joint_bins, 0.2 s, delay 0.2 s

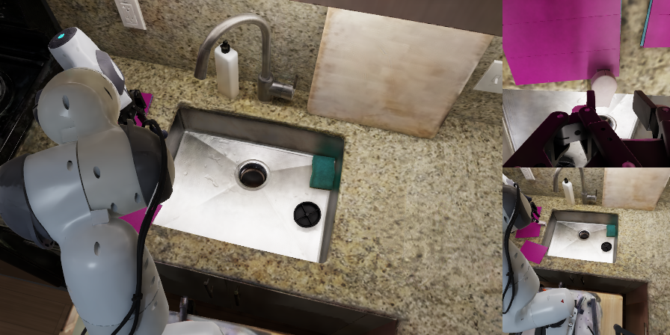R joints 16 26 9 -106 -22 123 132, 571 206 65, -1 -26 -96, 100 -5 1, 39. Camera -3 -165 1023, 46 5 -89, 12 -99 0

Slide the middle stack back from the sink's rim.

129 128 127 128 129 128 128 226
